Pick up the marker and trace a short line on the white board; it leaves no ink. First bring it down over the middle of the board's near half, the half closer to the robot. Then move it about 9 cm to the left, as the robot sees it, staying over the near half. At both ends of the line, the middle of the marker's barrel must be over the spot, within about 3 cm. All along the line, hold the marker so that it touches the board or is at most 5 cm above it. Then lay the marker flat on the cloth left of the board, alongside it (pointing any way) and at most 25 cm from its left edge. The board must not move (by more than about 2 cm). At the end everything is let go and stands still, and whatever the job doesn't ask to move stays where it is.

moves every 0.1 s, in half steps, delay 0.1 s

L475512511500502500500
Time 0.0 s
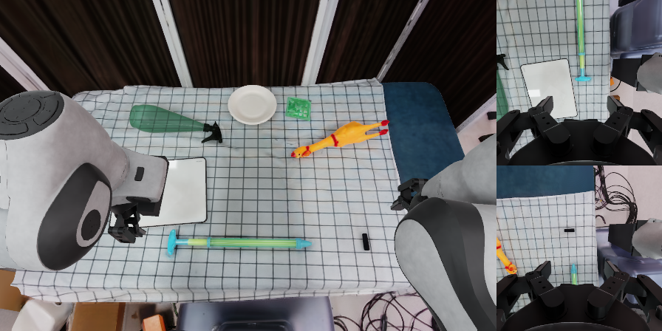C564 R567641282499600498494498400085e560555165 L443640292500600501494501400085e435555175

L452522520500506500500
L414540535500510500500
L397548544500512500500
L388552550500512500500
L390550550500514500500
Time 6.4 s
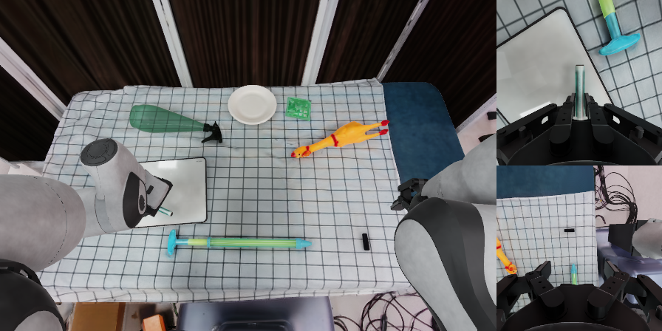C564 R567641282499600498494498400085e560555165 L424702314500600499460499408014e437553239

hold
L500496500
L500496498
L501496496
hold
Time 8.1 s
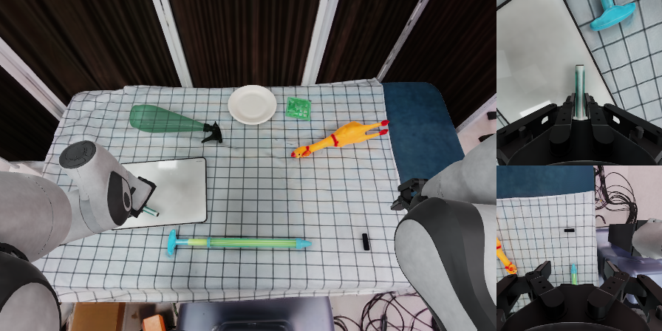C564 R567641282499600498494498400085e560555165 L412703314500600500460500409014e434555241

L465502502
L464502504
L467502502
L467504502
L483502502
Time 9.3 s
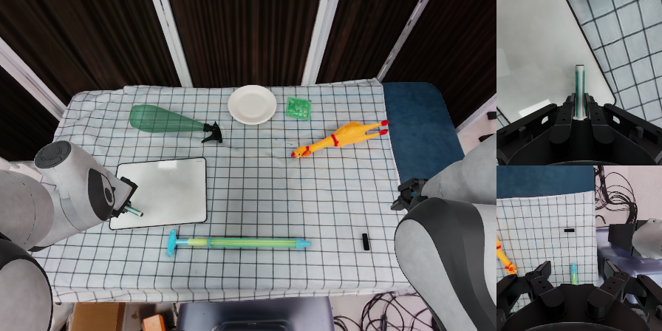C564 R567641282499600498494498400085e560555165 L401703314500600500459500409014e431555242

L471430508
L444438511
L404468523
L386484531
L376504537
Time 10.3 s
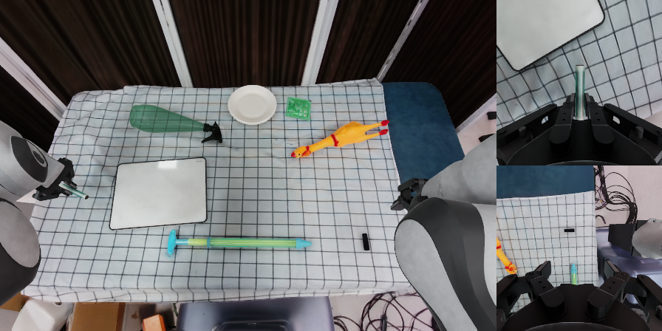C564 R567641282499600498494498400085e560555165 L360697325500600499460499408014e421563253

L497552505
L497536503
L498520501
L498516501
L498512501
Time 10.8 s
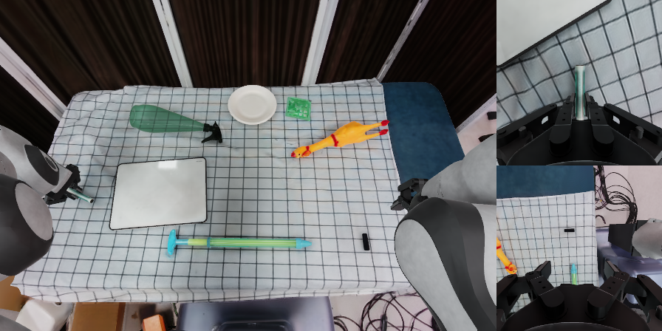C564 R567641282499600498494498400085e560555165 L359708326500600499460500409014e418569260

L498510501
L500504502
hold
hold
hold
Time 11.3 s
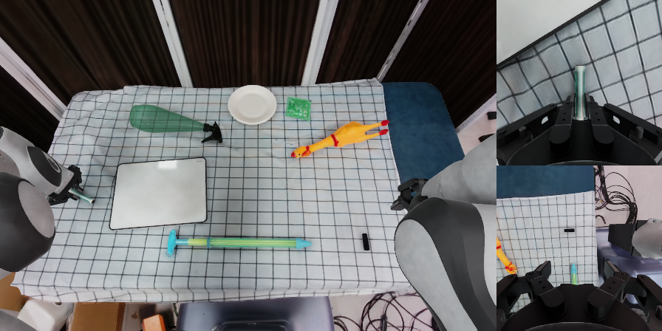C564 R567641282499600498494498400085e560555165 L359709326500600500460500409014e417570261

hold
L498500501500500500531
L500500500500500500531
L500500500500500500531
L500500500500500500522
L500480500500500500513
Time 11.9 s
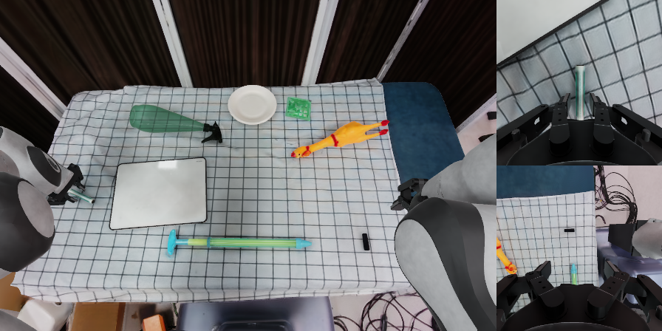C564 R567641282499600498494498400085e560555165 L359709326500600500460500409036e417570260

L500458500
L500426498
L501410494
L503410495
L503414495
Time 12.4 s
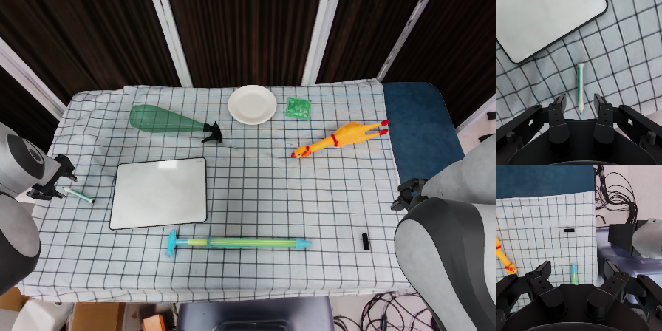C564 R567641282499600498494498400085e560555165 L358694327500600501459501409045e419564253

L501438496
L501454496
L499484496
L500496498
hold
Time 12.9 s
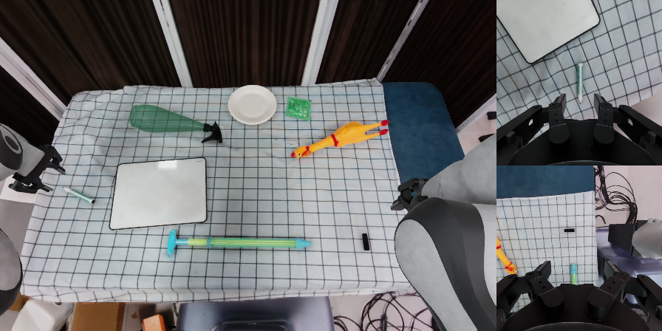C564 R567641282499600498494498400085e560555165 L358682327500600500459500409045e422559246

hold
hold
hold
hold
hold
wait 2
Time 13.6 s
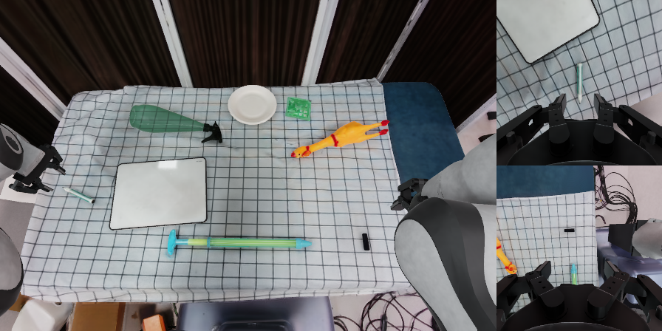C564 R567641282499600498494498400085e560555165 L358682327500600500460500409045e422559246

hold
hold
hold
hold
hold
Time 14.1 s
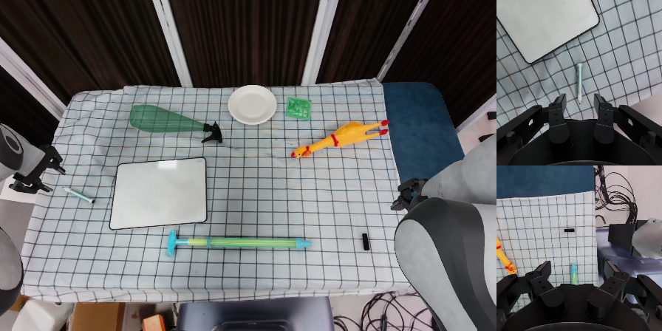C564 R567641282499600498494498400085e560555165 L358682326500600500460500409045e422559246

hold
hold
hold
hold
hold
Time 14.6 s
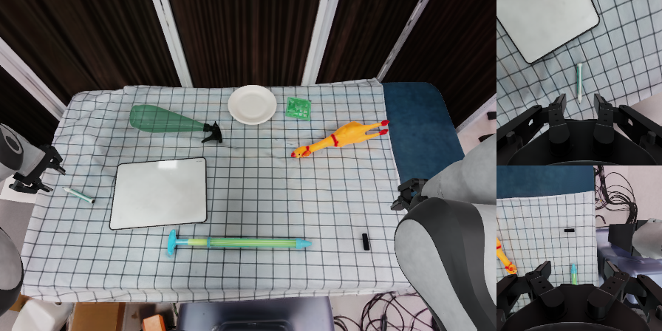C564 R567641282499600498494498400085e560555165 L358682326500600500460500409045e422559246

done
